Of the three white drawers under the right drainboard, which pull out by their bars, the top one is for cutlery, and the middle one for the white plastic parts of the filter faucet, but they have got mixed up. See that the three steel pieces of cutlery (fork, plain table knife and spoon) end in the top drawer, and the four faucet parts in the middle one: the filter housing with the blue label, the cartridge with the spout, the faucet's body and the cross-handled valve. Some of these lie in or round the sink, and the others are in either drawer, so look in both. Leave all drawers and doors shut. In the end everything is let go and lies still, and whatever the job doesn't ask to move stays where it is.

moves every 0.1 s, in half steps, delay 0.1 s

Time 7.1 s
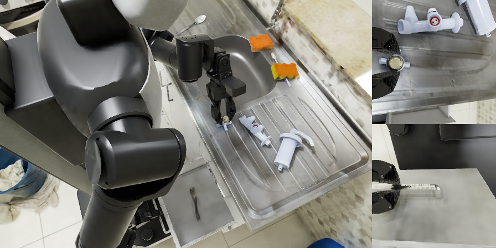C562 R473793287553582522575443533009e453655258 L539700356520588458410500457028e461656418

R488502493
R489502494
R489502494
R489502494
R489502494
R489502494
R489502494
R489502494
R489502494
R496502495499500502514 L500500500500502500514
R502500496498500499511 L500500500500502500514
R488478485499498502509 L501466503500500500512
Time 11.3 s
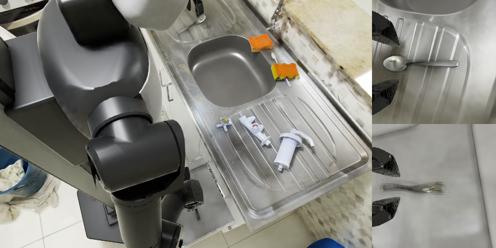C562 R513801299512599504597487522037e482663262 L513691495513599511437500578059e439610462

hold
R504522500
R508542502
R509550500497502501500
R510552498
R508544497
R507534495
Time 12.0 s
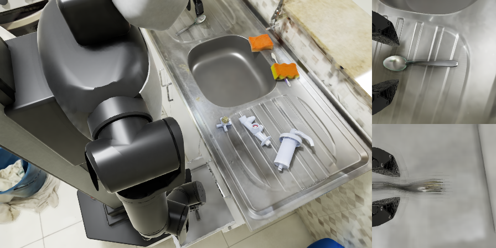C562 R514811300512599504597487521037e486665274 L512691495513599511437500578059e438610462

R503518495499502502463
R502506496499502502463
R499502497500500500473
R497500501500500500492
R496496500500500500492
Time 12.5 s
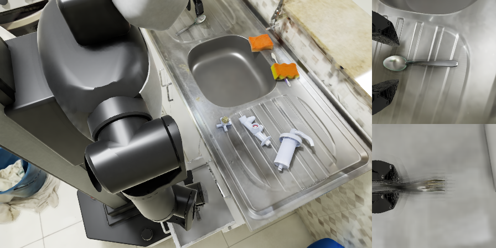C562 R516815300512599504597488521009e491666283 L512691495513599511437500578059e438610462

R494498499500500500492
R495500497e504500509
Re507500513
Re506500514
Re508500515
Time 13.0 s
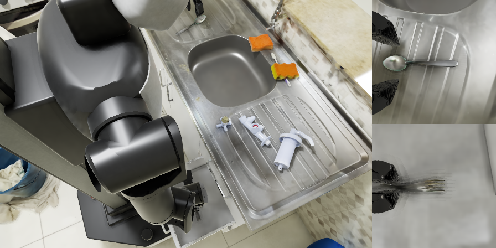C562 R515814299512599504597487521009e490666281 L512691495513599511437500578059e438610462

Re508500515
Re506500514
Re508500515
Re508500515
Re506500514
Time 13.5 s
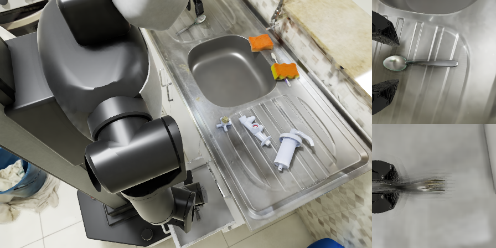C562 R515814300512599504597487521009e490666281 L512691495513599511437500578059e438610462

Re506500514
Re508500515
Re506500514
Re506500514
Re508500515
Re506500514
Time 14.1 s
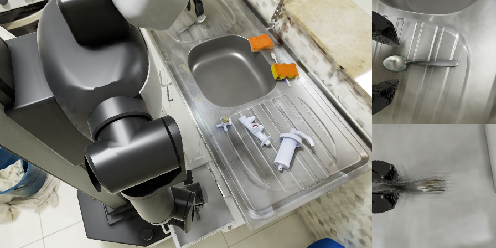C562 R515814299512599504597487521009e490666281 L512691495513599511437500578059e438610462

Re506500514
Re508500515
Re506500514
Re506500514
Re508500515
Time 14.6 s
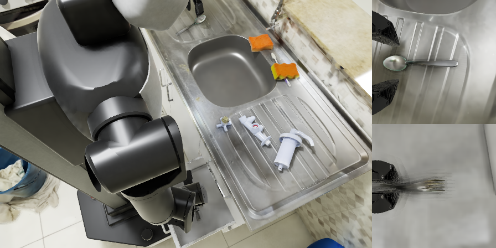C562 R515814299512599504597487521009e490666281 L512691495513599511437500578059e438610462

Re508500515
Re506500514
Re508500515
Re508500515
Re506500514
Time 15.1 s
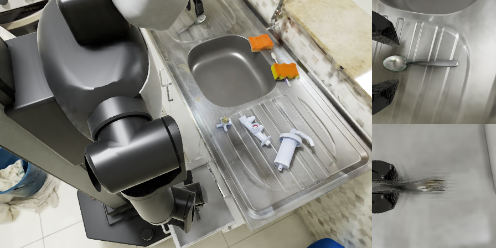C562 R515814300512599504597487521009e490666281 L512691495513599511437500578059e438610462

Re508500515
Re508500515
R500466500
R500432500499498502492
R495390504499494506492e465470360
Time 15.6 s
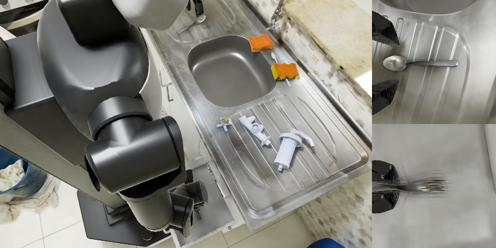C562 R516810299512599502597488521009e488665274 L512691495513599511437500578059e438610462

R494368511500490509492
R498360512501488507492
R493362505501490507492
R491362504501490507492
R493362501502490505492
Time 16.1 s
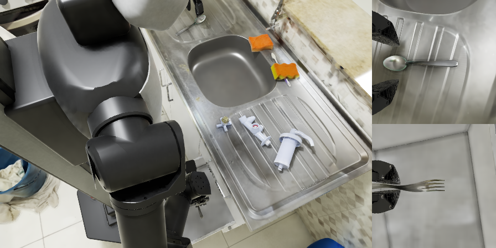C562 R516777298504600500596496528009e487655245 L512691495513599511437500578059e438610462

R495362502502490505492
R496362500502490505492
R501362503503490504492
R504362500503492504492
R512362504504492502492
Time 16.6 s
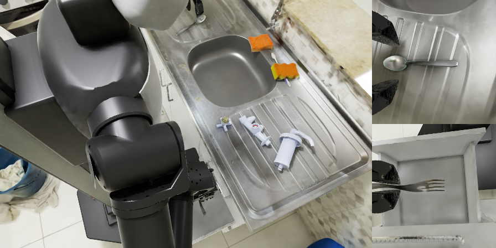C562 R515741297499600500594501535009e495641230 L512691495513599511437500578059e438610462

R519362503503490499492
R529366506504490497492e537450477
R537366511505490498492e535452480
R563378517505490494492
R588388526506490489492
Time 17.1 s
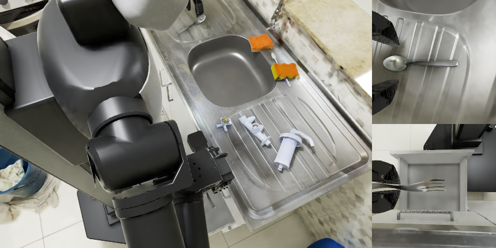C562 R521707297498600502591501542009e506629224 L512691495513599511437500578059e438610462

R613424535505488487492
R633454543506488485492
R637484540505492487492
R637502540505494487492
R604522530502496492492
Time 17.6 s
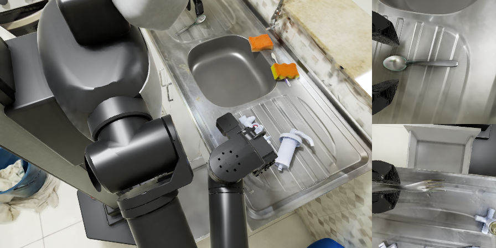C562 R549694307506600506585491552009e516627227 L512691495513599511437500578059e438610462

R573534520501498494492e524512524
R534544509e511504513
R509544500
R496528500
R494512499
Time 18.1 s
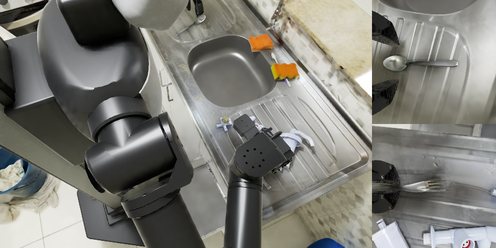C562 R562702311511599507583487554009e520630232 L512691495513599511437500578059e438610462

hold
hold
R500502500499500502514
R500502500499500502514
R500500500500500500512
R500500500500500500505
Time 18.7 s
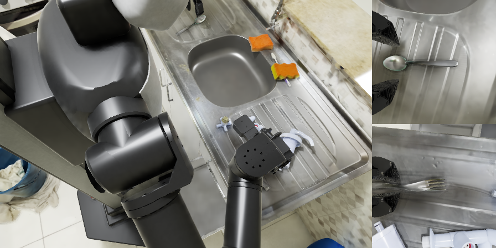C562 R562703311510599507584488554019e520631232 L512691495513599511437500578059e438610462

hold
hold
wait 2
R496476500
R493452501502500501500
R489454535510492503538
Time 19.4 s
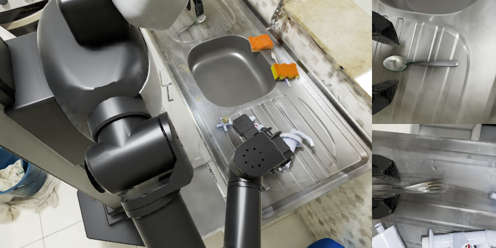C562 R561700310509599507584489554022e520631233 L512691495513599511437500578059e438610462

R482470565516486508538
R464480599520482513528
R459480616523478512511
R445482625520474513500e528536562
R443482621516474513500e536532573
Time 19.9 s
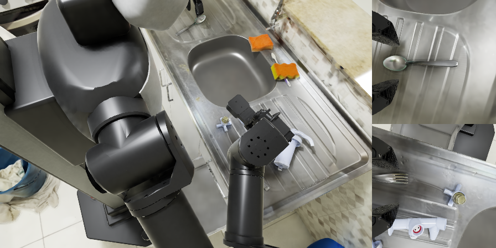C562 R552693332497597523575487564059e523636241 L512691495513599511437500578059e438610462

R442480610508472511500
R444478597501470507500
R461478570496478503500
R474480545495486502500e545480553
R489488521497494501500e534476522
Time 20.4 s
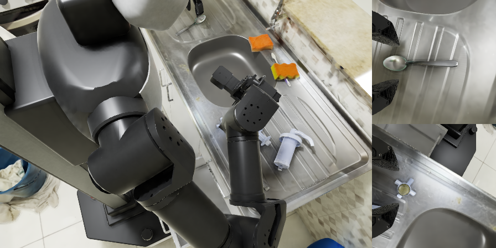C562 R538688355484596523560491579060e532642259 L512691495513599511437500578059e438610462

R502494505
hold
hold
hold
R501522503
R501542503
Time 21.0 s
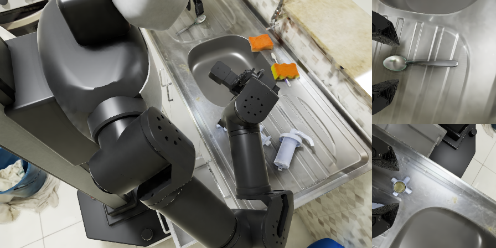C562 R538688357484596522559491580060e535639262 L512691495513599511437500578059e438610462

R498554499
R497554501e501496494
R497546501e505494496
R502536496
R501520498500500500460
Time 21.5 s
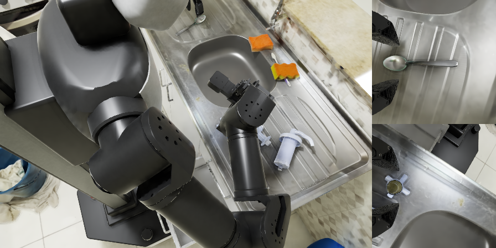C562 R538699357484596522559491580060e535640261 L512691495513599511437500578059e438610462

R496508498500500500460
R498502499500500500460
R500500500500500500468
R500500500500500500473
R500500500500500500473
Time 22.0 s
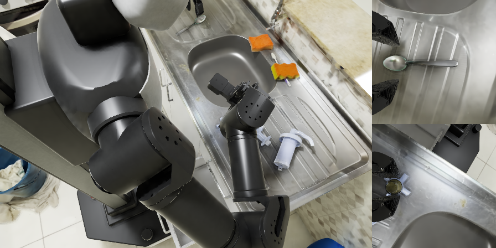C562 R538701357484596522559491580028e534640260 L512691495513599511437500578059e438610462

R500500500500500500473
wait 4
R495472497499498502490
R487446495
R459440483501494507490
R429450467498490512490
R402474451495488518490e502480467
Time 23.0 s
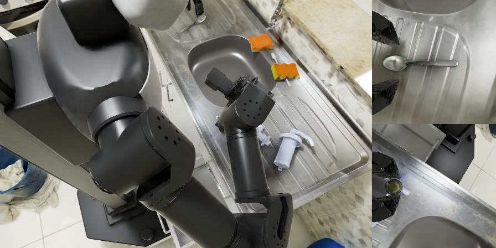C562 R532692354479596520557495582028e535638259 L512691495513599511437500578059e438610462

R386492447494484520490e495482463
R389530440492484516490
R394558444492486516490
R408588447489488512490
R425604454489488508490
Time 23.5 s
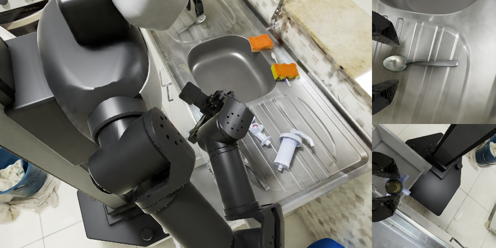C562 R506698341463592511546507588028e531638251 L512691495513599511437500578059e438610462

R438616454491490504490
R446620456492492503490
R451622456494492499490
R453624460496490498490
R459626458499488497490
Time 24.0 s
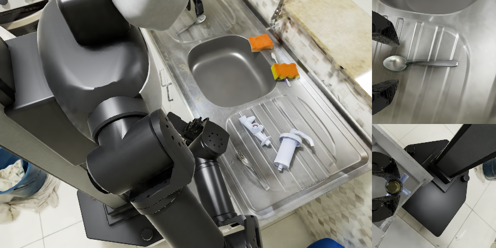C562 R492727331462592504538512592028e523643248 L512691495513599511437500578059e438610462

R466628457500488496490
R472628458501486494490
R478628461504484493490
R484630462504484493490
R488632462504484493490
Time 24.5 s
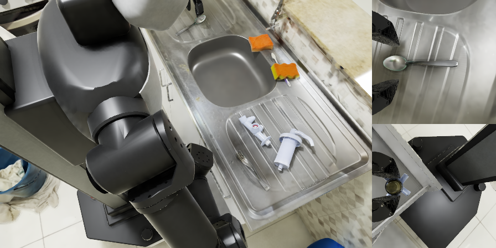C562 R485760323467594503526506596028e517649252 L512691495513599511437500578059e438610462

R490632468508482493490e467538541
R490632468509480491490e462540550
R483628473509482491490
R474622480511480492490
R477598483507484495490
